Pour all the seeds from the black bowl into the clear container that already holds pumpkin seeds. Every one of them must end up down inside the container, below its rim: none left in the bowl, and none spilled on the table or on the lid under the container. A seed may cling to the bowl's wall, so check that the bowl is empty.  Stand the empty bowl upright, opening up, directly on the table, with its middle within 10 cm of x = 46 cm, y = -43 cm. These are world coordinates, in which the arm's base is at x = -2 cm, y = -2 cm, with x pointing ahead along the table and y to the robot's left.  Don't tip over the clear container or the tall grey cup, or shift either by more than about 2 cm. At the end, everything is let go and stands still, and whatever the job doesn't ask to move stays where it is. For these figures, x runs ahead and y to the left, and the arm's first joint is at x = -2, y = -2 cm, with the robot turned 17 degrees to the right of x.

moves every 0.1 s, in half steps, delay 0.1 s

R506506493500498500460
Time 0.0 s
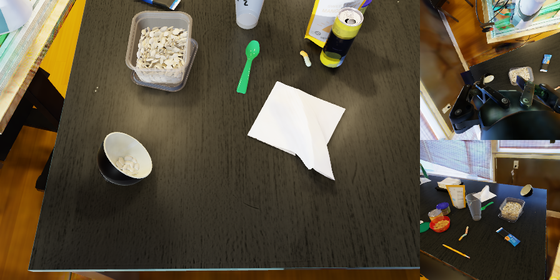C563 R426568369484596479534525591088e330509437

R511512485503496501460
R526528465503488503460
R540542446506482504466
R561564418509472507476
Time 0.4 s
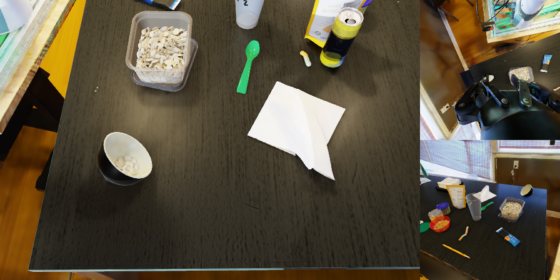C563 R428571366484597480531524592055e334507435

R576580397512466508485
R590592380514458512495
R599596369514454513500
R604600365515452515500
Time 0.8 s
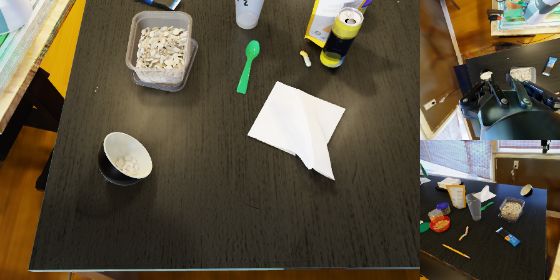C563 R438584352485598484512518598040e348503427

R607604362515450515500
R609610367514454513500
R608616370514458512500
R602624377513466510500
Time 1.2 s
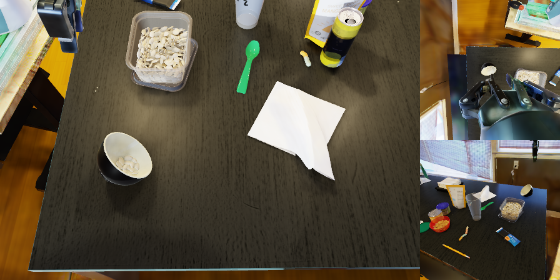C563 R451601334483598487488511599040e371503415

R596632382510472509500
R580642390508478508500
R563650397506482504500
R541638418503488503500
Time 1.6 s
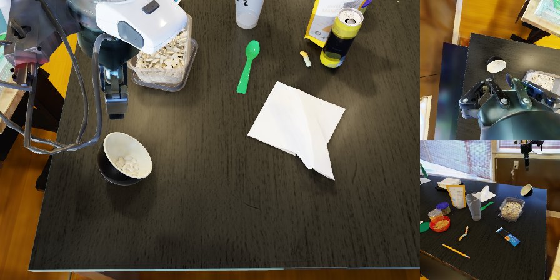C563 R462622320480597489476506597040e393510404

R525624435503492501500
R514588457
R513558473
R513526484
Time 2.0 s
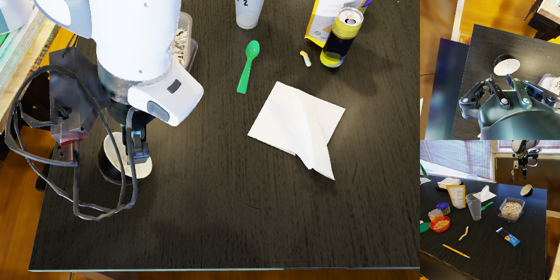C563 R463640313478597489473505596040e404518398

R513506490
R514496492
R512496493
R508498494
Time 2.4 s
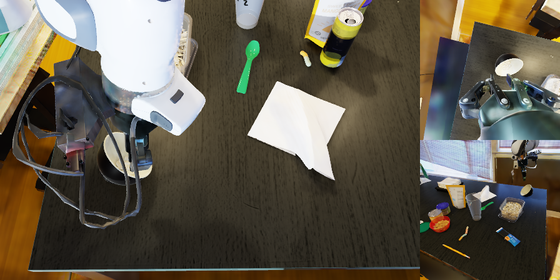C563 R464640312479597489473505596040e406519397

R503500497
hold
hold
hold
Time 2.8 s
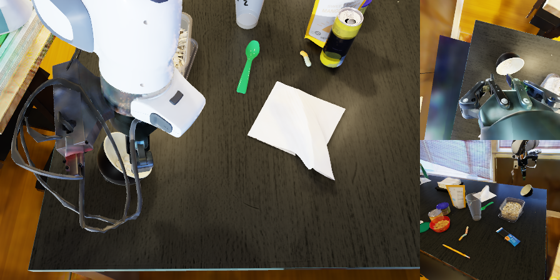C563 R464640311480597489473505596040e406520396

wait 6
R497510499
R497520497
R490546496500504500500
R484570494
R480584493
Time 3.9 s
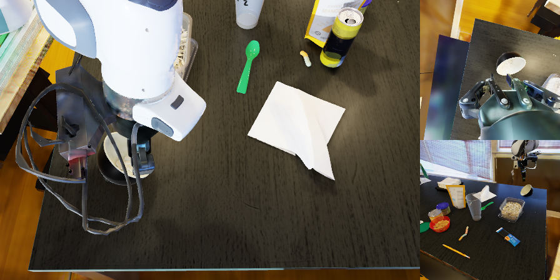C563 R464645311480597489473505596040e407521395

R478590494502504499500
R481578497
R484564498
R489546500
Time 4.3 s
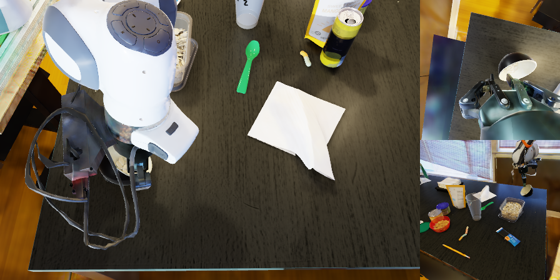C563 R461657309480597490475505597040e411526392

R492534501
R495518504
R496508506
R498502505
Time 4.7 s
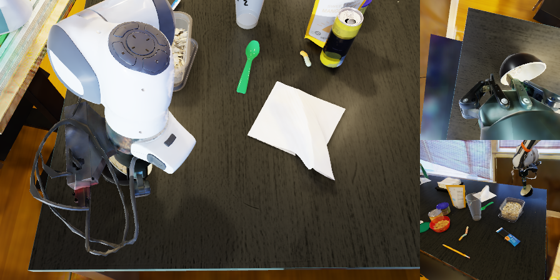C563 R460662309480597490475505597040e412528390

R498498505
R498498505
R498498505
R498498505
R498498505
R496498506
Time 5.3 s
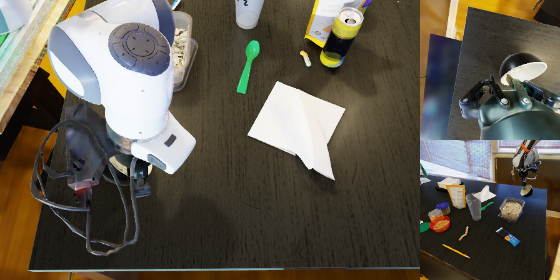C563 R460662309480598490475505597040e412528390

R497496503
R497496503
R497494503
R499494503
R499496503500500500460
R499496503500500500460
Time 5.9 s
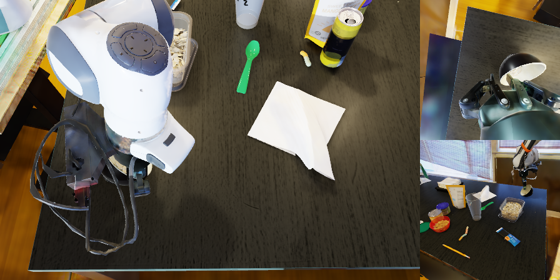C563 R460662309481598490475504597037e412528390

R498498501500500500464
R498500501500500500473
R500502500498500501483
R500502500498500501493
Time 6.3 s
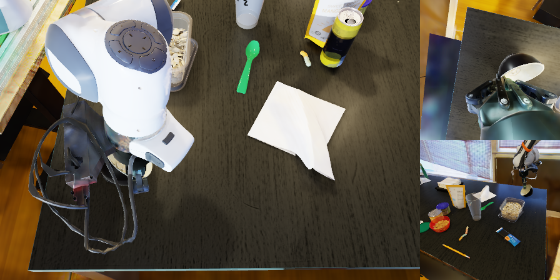C563 R460661310481598491475504597007e411527390

R501504497498500501493
R501504497498500501493
hold
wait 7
R499494498
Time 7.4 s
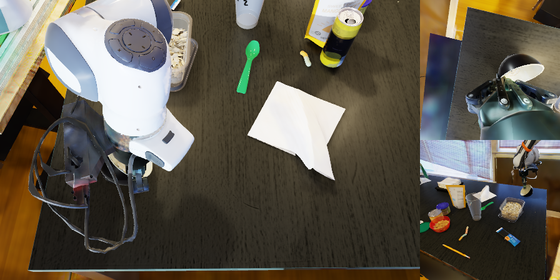C563 R460661310481598490474505597007e411527390

R499484498
R501458502
R502432504500498500493
R506394519500490500493
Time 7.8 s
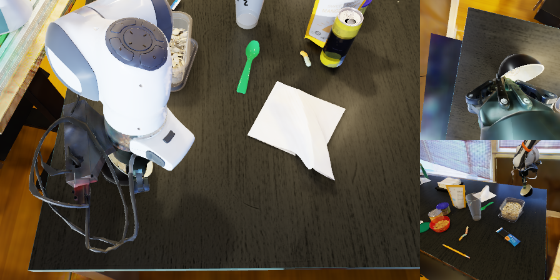C563 R461660309481598489474506596007e410526391

R510362535503484501493
R517352575505464502493
R522354610507448501493
R525380641509432501493
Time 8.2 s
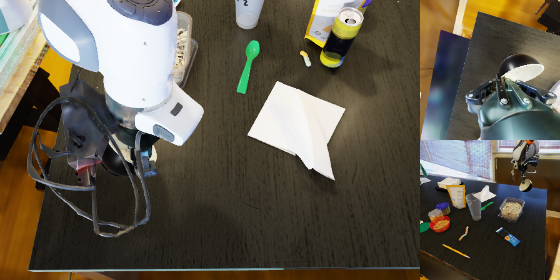C563 R467645314484598484461508592007e405519397

R524404659510424502493
R520432667509418505493
R519450663508416503493
R518470662505418502493
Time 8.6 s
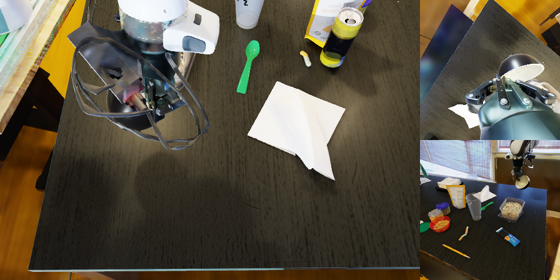C563 R474636337490598483429505570007e396511406

R517482660503420501493
R513490649499432503493
R508494638494442502493
R504494613492458501493
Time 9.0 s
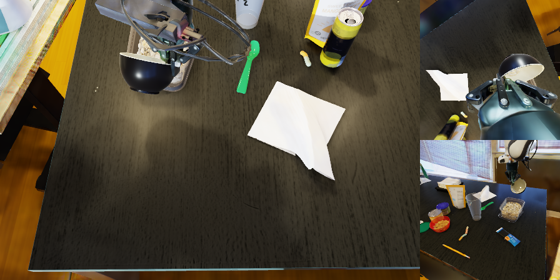C563 R480637361496598480409505541007e392507412

R501492591490468502493
R497486560492482501493
R496482536492490501493
R495478515494496500493
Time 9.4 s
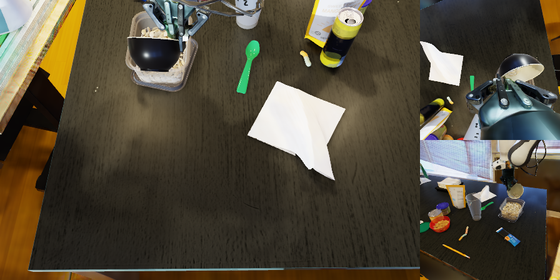C563 R481640374499597476404505526007e390506416

R494476500
R493474494
R493474494
R493474494
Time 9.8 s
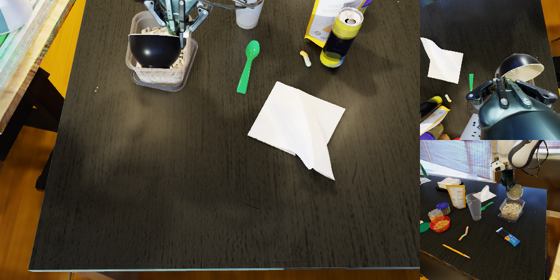C563 R481640375499597475403505525007e390506416

R491476495
R490482496
R490490496
R491496495
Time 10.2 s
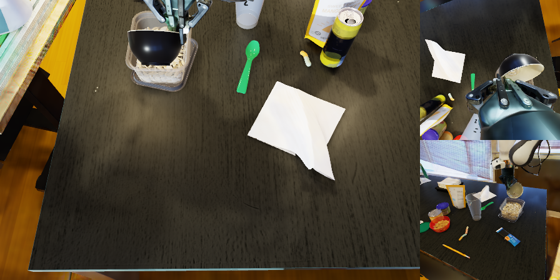C563 R481636375500597474404507526007e388505417

R494502496
R499504498
R502504499
R503504501
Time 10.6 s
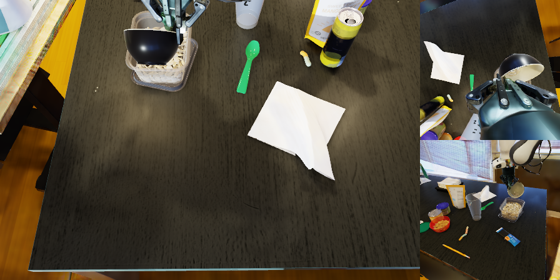C563 R480636374499597474404506526007e387505417

R504504500
R504504500
R504504500
R504504500
R504504500
R504502500
R504502498
R504500498
R504500498
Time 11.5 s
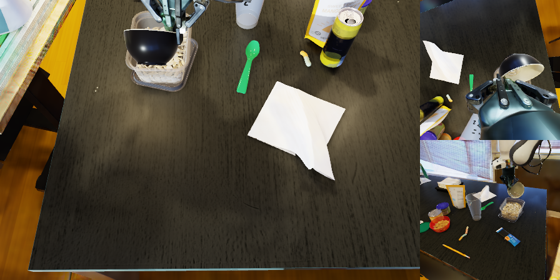C563 R480637374498597474404505526007e387505417

R506498498
R504498498
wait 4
R499502503494500500493
R500502504485500500493
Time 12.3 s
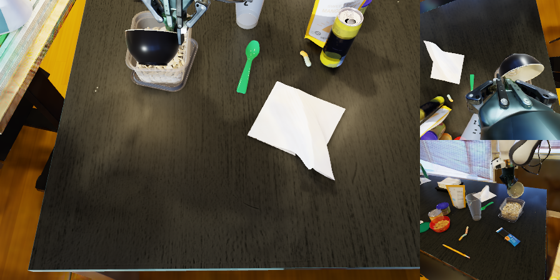C563 R480636374499596473404506526007e388505417

R498502512466500501493
R496504521451500501493
R493506531440500501493
R492506538438500502493
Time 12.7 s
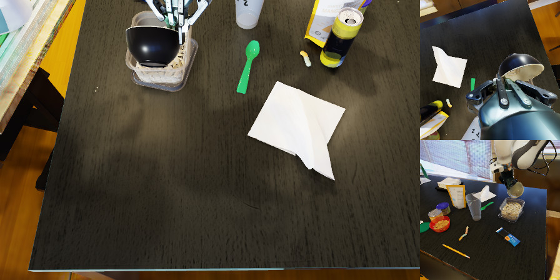C563 R481636375498588452403510523007e390506419

R492508538440502501493
R495510535444502500493
R501506528446502501493
R505504526448500500493
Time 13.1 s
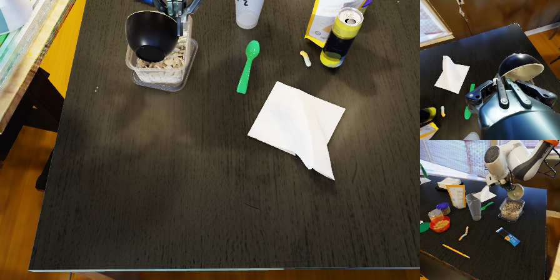C563 R479637380497569428403516519007e396508424

R506502526449500502493
R505502528449500502493
R503504529449500502493
R504508531449500502493
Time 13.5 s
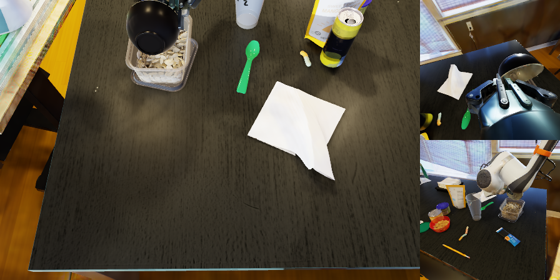C563 R480635383496547412403520514007e405513429

R502512532447500503493
R502514530447500503493
R502518530448500505493
R502520530448500505493
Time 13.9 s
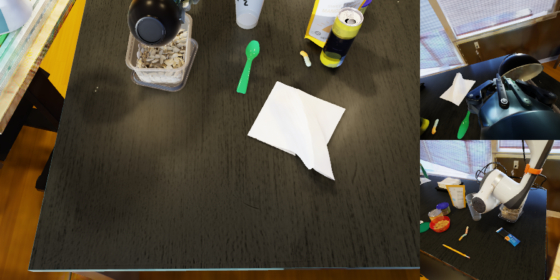C563 R480635388497521402403523508007e415522436

R501520523458502504493
R501520517467502503493
R500516506479502502493
R499510498488502503493
